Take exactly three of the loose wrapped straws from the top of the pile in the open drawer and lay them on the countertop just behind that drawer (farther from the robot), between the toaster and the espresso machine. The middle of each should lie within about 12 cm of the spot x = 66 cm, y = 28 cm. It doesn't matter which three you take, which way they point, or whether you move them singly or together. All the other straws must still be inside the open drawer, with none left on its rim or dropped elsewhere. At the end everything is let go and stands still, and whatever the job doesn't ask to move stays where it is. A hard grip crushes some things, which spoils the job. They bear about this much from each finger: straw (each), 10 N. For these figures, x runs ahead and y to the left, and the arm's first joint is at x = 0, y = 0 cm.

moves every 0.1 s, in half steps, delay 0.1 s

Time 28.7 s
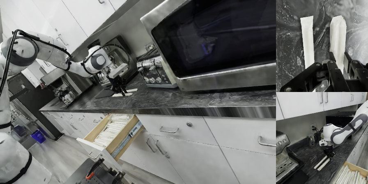C518 R430582505497600502428499430025e390463405

R511510507495498494500
R509510505495498494500
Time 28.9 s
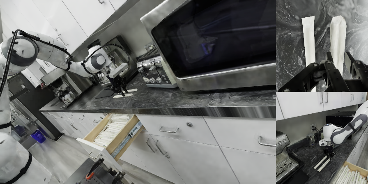C518 R431582505498600501429500430028e390463406

R507508505
R504504504
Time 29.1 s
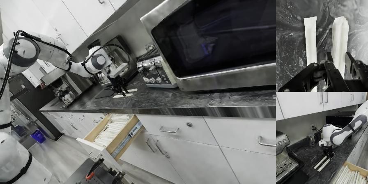C518 R431583506499600500430500429028e390464407

hold
hold
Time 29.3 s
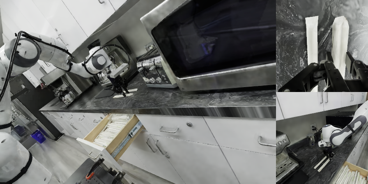C518 R431584506500600500430500429028e390465407

hold
hold
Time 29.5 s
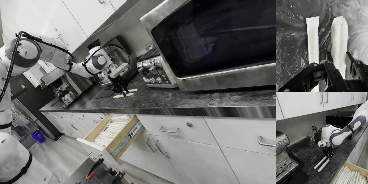C518 R432584506500600500429500429028e390465408

R498498496
R498498496
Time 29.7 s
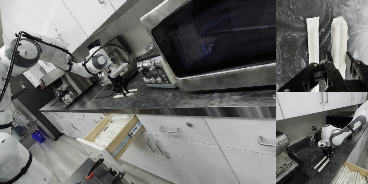C518 R432584506500600500429500429028e390465408

R498498496
R498498496
R498498496
R498498496
R498498496
R498498496
R498498496
R498498496
R498498496
R498498496
R498488496
R498476498
R497442494
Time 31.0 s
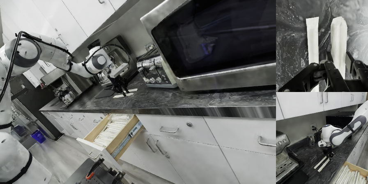C518 R432583506500600500429500429028e390465407

R495412488
R489384469500500502540
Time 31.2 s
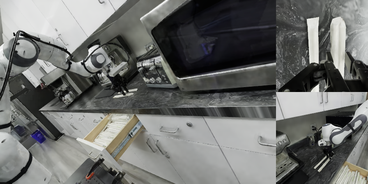C518 R432579506501600499429500429028e389463406

R481370450500500502540
R473384436502500504540
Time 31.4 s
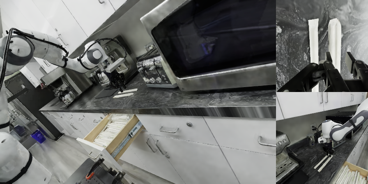C518 R432572505502600499429500430036e388460403

R471402431502500504540
R472436441503498506537
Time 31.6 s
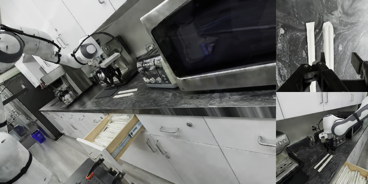C518 R431562501503600499428501430055e385455398

R475460454503498506528
R481482472503498508518
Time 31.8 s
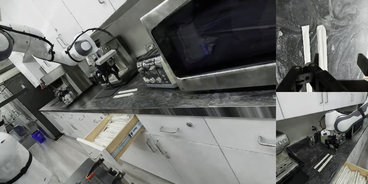C518 R430557496503600499428501431074e382451394

R484496485503496508509
R489502495503496508500
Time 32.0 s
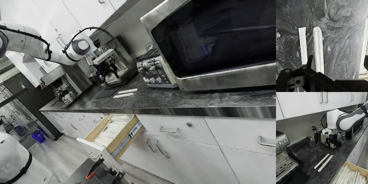C518 R429555494503600499428501431088e381449392

R492502501503496506500
R492500505503496506500
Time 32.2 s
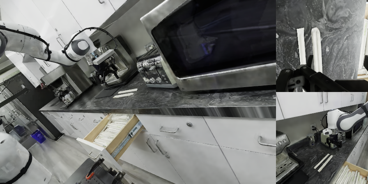C518 R429555493503600498428501431087e380449391

R493498507505496506500
R495498507505498506500
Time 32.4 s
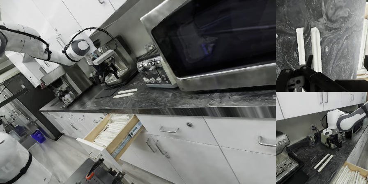C518 R428555493502600498428500430087e381449391

R498498504
hold
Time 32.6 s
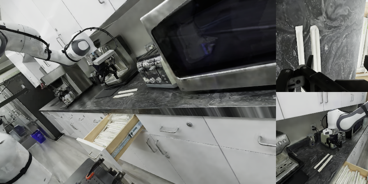C518 R428555493500600499429500430087e381449391

hold
hold
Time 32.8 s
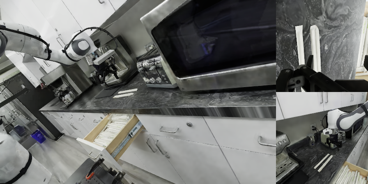C518 R428555493500600500429499430087e381448391

hold
hold
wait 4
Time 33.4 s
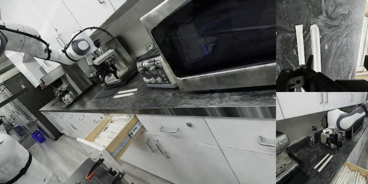C518 R428555494500600500429500430087e381448391

hold
hold
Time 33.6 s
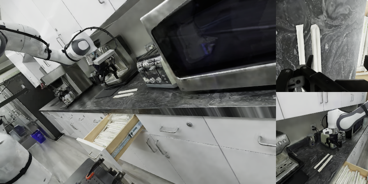C518 R428555494500600500429500430087e381448391

hold
hold
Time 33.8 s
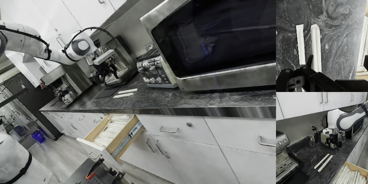C518 R428555494500600500429500430087e381448391

hold
hold
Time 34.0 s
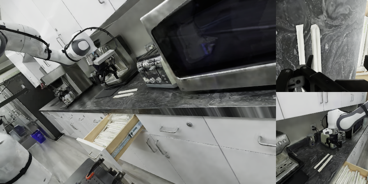C518 R428555494500600500429500430087e381448391

hold
hold
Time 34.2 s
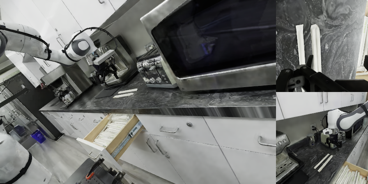C518 R428555494500600500429500430087e381448391

hold
hold
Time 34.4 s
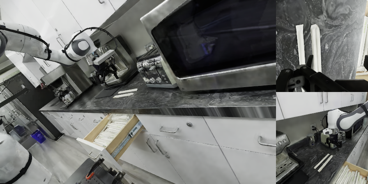C518 R428555494500600500429500430087e381448391

hold
hold
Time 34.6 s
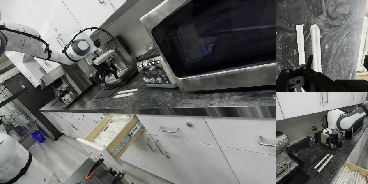C518 R428555494500600500429500430087e381448391

done
